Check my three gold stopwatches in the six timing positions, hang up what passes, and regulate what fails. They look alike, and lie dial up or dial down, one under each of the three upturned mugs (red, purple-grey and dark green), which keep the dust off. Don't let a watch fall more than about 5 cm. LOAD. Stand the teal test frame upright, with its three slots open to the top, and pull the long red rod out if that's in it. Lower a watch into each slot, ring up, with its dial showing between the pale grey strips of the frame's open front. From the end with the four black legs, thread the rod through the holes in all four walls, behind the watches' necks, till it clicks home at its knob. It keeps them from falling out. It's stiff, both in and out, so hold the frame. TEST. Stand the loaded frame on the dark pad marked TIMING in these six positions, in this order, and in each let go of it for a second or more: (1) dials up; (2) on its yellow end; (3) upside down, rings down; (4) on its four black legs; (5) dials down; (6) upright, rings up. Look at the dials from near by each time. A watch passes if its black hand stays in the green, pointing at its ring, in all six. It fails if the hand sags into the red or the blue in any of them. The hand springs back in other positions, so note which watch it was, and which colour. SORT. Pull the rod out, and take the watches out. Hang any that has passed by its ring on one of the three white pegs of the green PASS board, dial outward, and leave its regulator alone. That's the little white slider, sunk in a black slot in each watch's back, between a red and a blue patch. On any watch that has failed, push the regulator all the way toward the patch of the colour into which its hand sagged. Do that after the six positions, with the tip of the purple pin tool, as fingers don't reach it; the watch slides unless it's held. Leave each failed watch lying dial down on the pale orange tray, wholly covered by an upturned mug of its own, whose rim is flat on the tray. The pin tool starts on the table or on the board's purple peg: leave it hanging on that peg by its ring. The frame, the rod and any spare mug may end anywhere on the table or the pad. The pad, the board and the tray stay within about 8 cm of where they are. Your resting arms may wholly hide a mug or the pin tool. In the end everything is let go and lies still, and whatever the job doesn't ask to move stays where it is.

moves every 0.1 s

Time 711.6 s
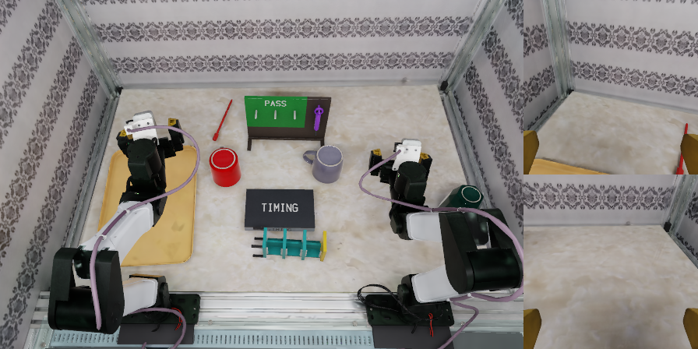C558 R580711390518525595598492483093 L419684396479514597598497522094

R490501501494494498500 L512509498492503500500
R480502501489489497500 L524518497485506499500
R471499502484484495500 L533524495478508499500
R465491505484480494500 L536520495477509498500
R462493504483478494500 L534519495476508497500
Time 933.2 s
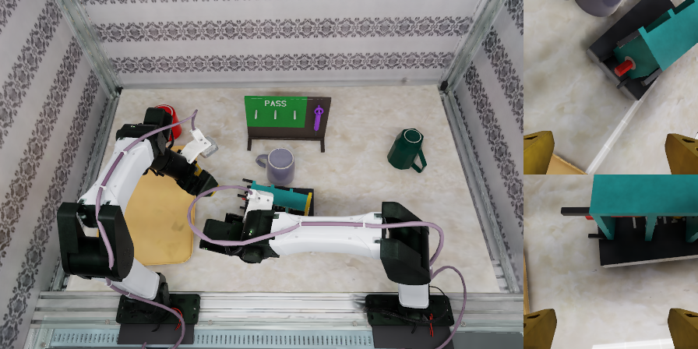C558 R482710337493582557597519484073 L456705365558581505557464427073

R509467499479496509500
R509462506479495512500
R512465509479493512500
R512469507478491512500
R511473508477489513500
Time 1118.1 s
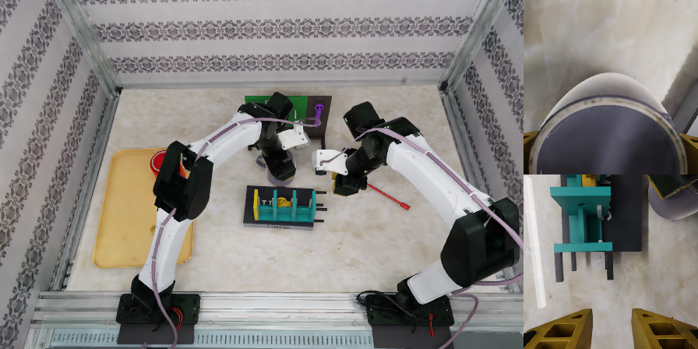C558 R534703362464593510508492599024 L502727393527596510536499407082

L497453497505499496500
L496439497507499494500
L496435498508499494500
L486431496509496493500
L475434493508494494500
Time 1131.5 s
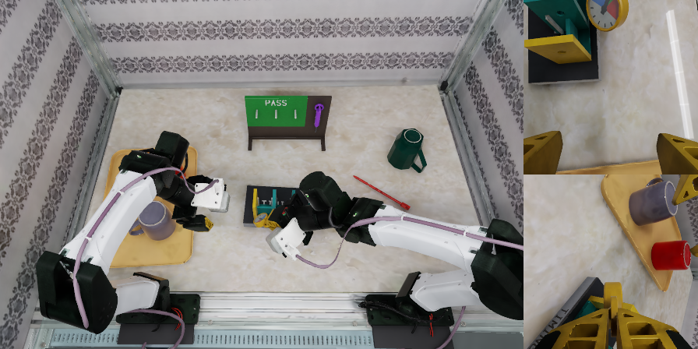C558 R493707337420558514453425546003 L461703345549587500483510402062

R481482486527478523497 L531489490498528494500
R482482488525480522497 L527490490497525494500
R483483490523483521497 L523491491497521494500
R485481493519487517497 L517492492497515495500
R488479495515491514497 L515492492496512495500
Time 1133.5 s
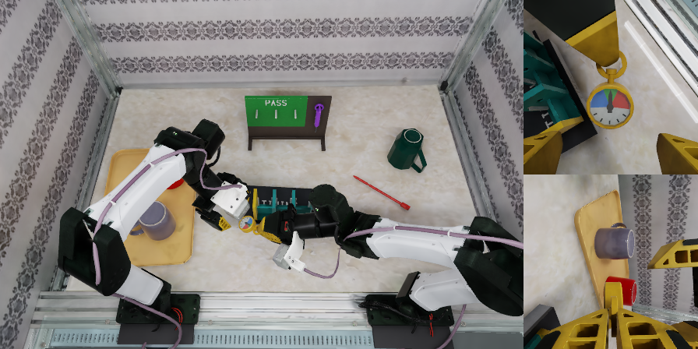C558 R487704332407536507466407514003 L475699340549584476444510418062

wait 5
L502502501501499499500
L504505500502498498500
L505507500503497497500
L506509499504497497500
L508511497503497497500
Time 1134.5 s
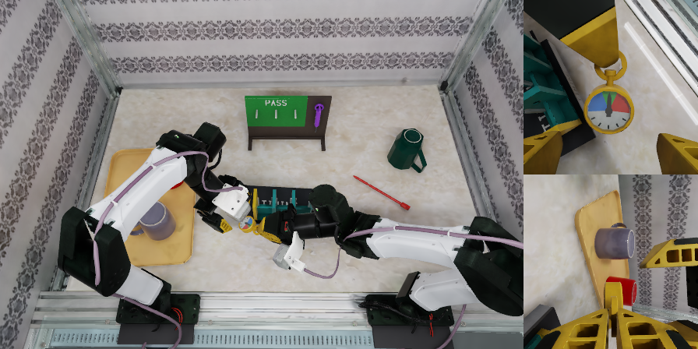C558 R487704332407536506466407514003 L476702340549584476444510418062

L510510498503498497500
L508507500503497498500
L508507500501498499500
L507508499500499499500
L506510498499500500500
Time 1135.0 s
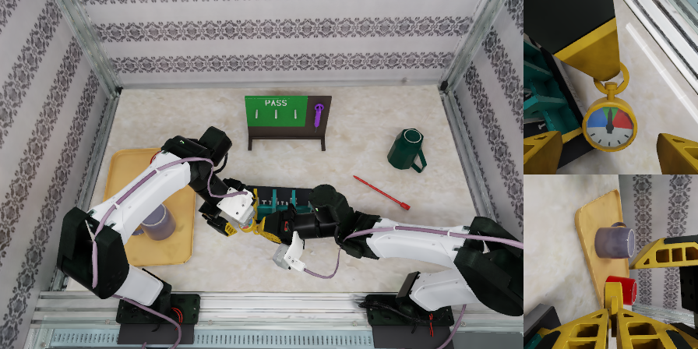C558 R488704332407536507465407514003 L478703339550584477443511419062

L506513498498500501500
L505513498497500501500
L505513498497500502500
L505513498497500502500
L504511499
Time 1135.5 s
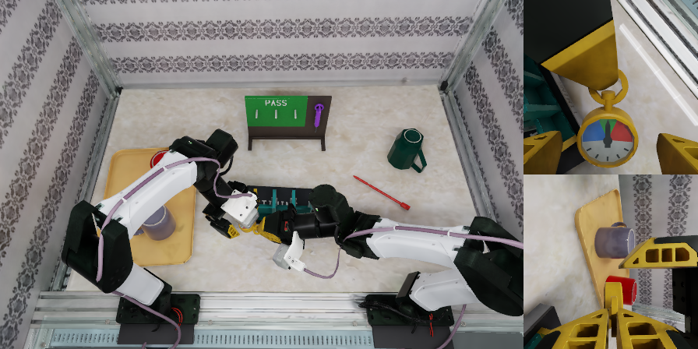C558 R488704332407536507465407514003 L480706338547584473441507420062

L503508500
L502506501
L502505501
L502505501
L502505501
L501505501
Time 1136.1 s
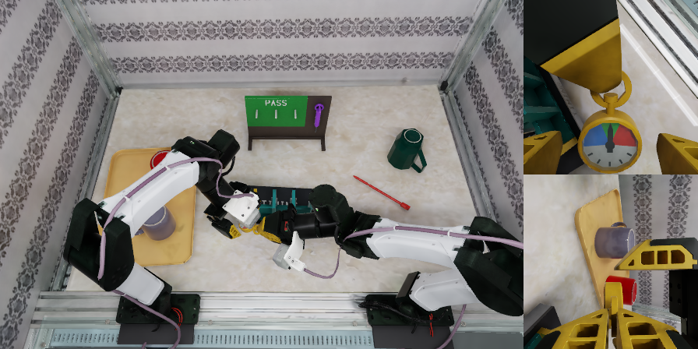C558 R488704332407536507465407514003 L481707338547584473441507420062

L500505500
L500503499
hold
hold
hold
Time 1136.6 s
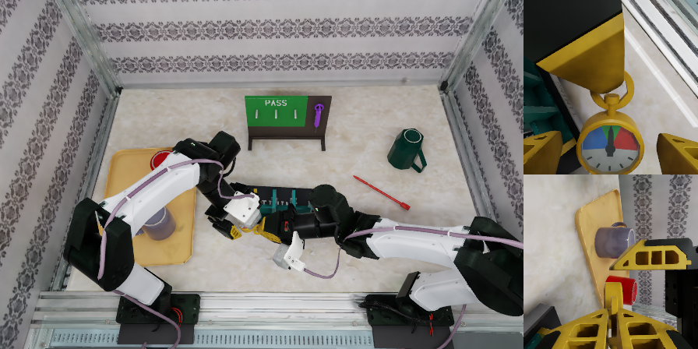C558 R488704332407536507465407514003 L481708338547584473442507419062

hold
L499500500500500500466
L499500500500500500466
L499500500500500500483
L500500500500500499489
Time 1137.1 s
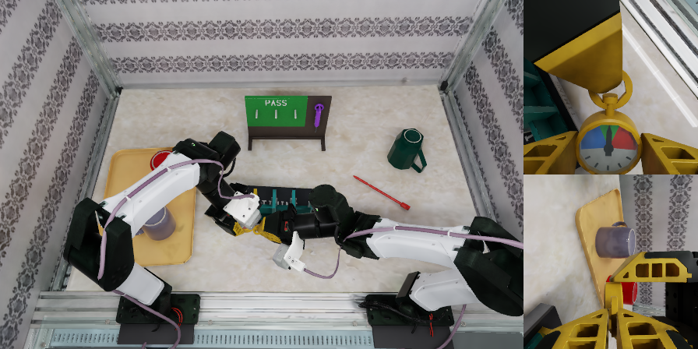C558 R488704332407536507465407514003 L481708338547584473442506419039

L500500500500500499489
L500499500500500500489
hold
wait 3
R500499500500500500519
R500499500500500500519
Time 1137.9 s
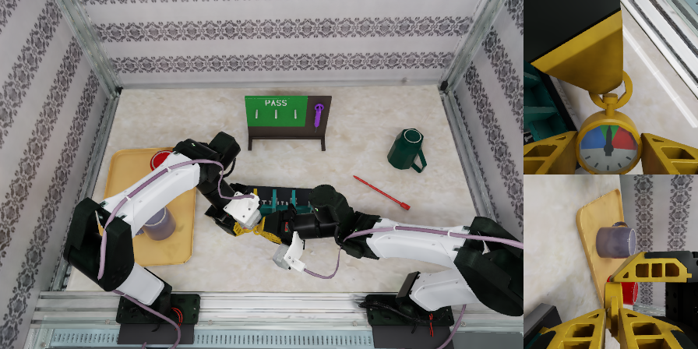C558 R488704332407536507465407514014 L481708338547584472442506419039

R500499500500500500514
hold
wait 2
R513495500501502502500
R528490499501504504500
R528491499501504504500
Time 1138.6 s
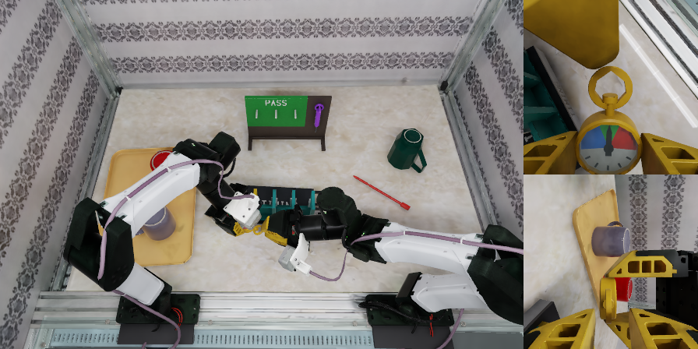C558 R492701331406532510469406512021 L481708338547584472442506419039

R528492500 L506495514501495497490
R526497500498500498500 L512492528501490494490
R530500498497499496500 L517490538502487492490
R532500496496496494500 L520491546502482489490
R532502494495493492500 L522491549502480486490
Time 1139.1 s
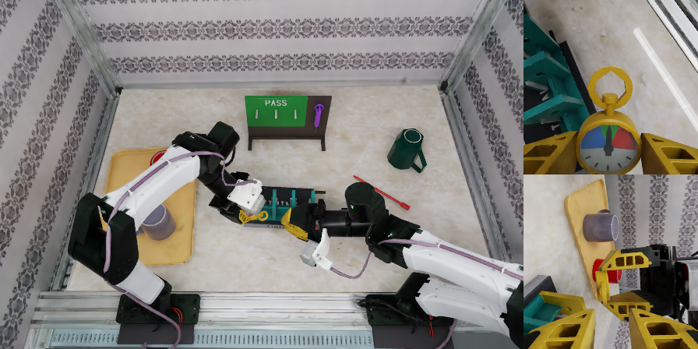C558 R503695332406531513471405513021 L484706346554581479453510413039

R524505493495493492500 L519491541502483487490
R512502492497493495500 L518492542503482486490
R504500492498493497500 L518492544504480485490
R501498496499495499500 L516494547505477483490
R499496498500496500500 L513498545504475482490
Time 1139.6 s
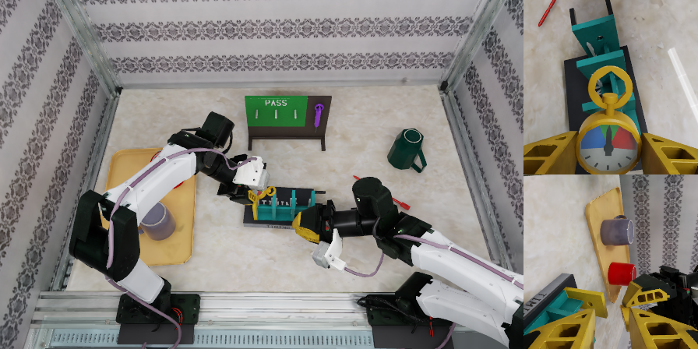C558 R508697331407536508465408515021 L488705360567574496477515404039

R499494500 L510498543504475482490
R499494501 L510492544506474481490
R499496501 L510485545509474479490
L509482546511474479490
R500502500 L507480547512473480490
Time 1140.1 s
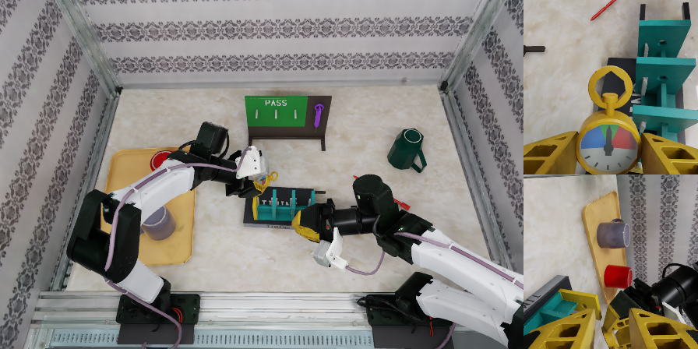C558 R508695331407536506465407514021 L490709370576563516509513401039

L506479550513472481490
L504478551513471481490
L503478551513471481490
L503481551513470481490
L502485550512470482490
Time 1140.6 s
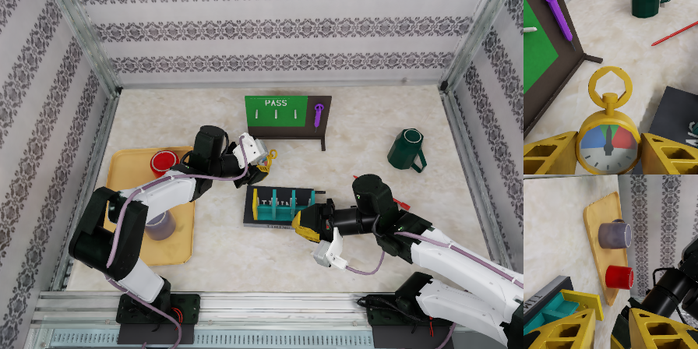C558 R508696331407536506465407514021 L491707382577549541539514409039

L501487548511470482490
L500484547511470482490
L497482545512469481490
L494482542513468481490
L488486534513468480490
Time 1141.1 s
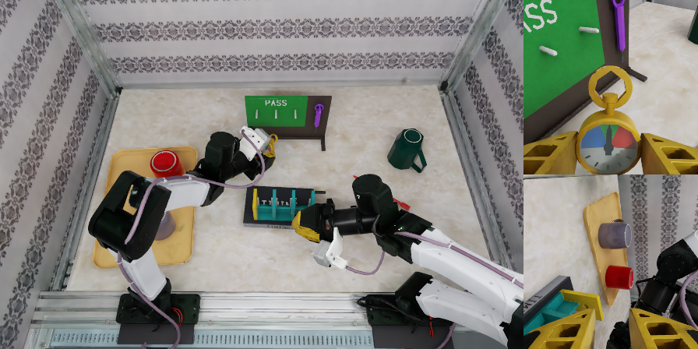C558 R508696331407536506465407514021 L492711396565537566568508428039

L482488528513468480490
L475491522513468480490
L473490519513469481490
L476486515513474483490
L481482517513481486490
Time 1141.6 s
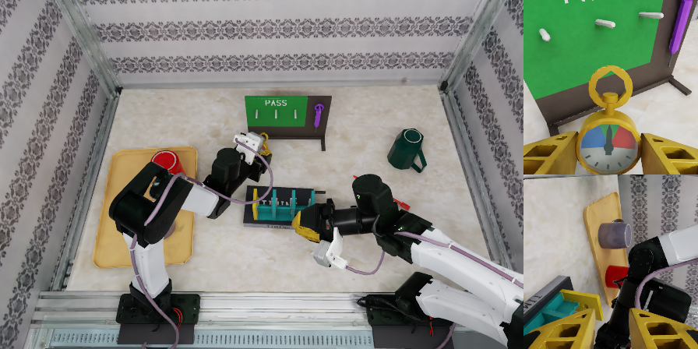C558 R508696331407536506465407514021 L487717401547529583587500450039

L486479518513485489490
L489481518511488491490
L491482518511490492490
L493479519511491492490
L495476519512492492490
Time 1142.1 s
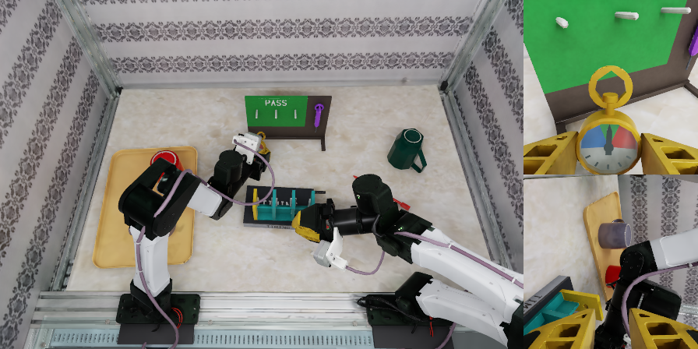C558 R508696331407536506465407514021 L486720404543527586590499456039

L494476518512492493490
L494477519511492493490
L493477516511493493490
L492477514511493493490
L491477512511493494490
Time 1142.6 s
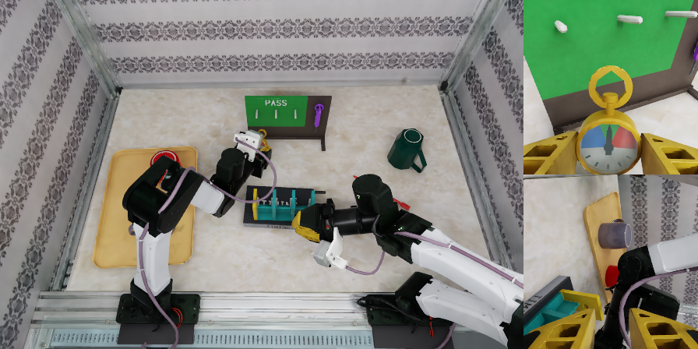C558 R508696331407536506465407514021 L487720406542526587590498457039

L491477512511493494490
L491476511511493494490
L491476511511493494490
L493477510510494494490
L496478508509496494490
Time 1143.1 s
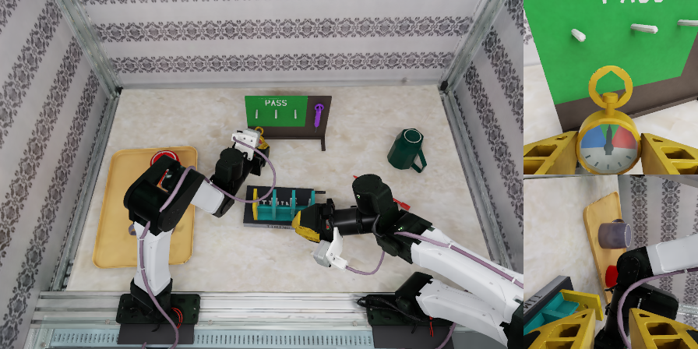C558 R508696331407536506465407514021 L485719408538523590592498461039

L499481505507498495490
L500485503506499496490
L501490501504500498490
L501494500
L501498500
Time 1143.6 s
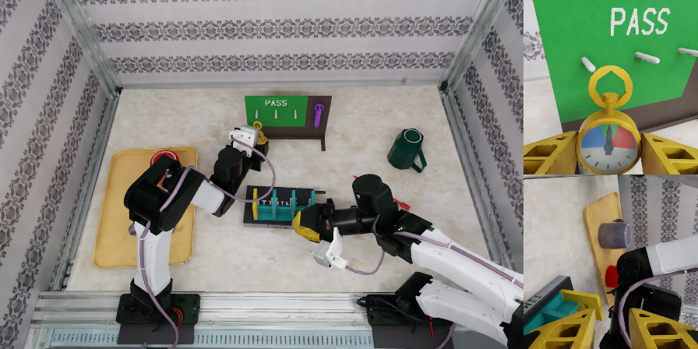C558 R508696331407536506465407514021 L484714409537516591593497463039

hold
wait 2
L500501502
L499502505
L499502507500500500490
L500504507
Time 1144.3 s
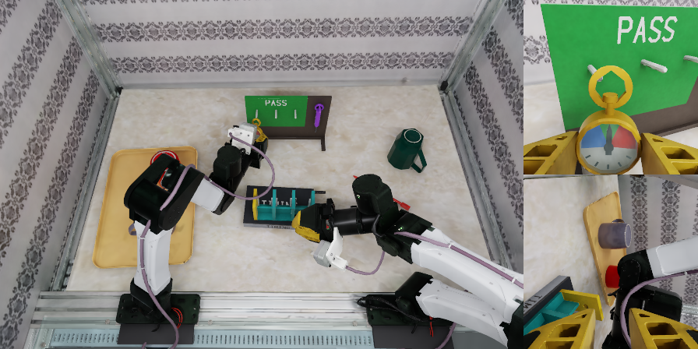C558 R508696331407536506465407514021 L484713411536514592593497464039

L501505506499500501490
L501504506
L500504506500500501490
L499506507
L499506504
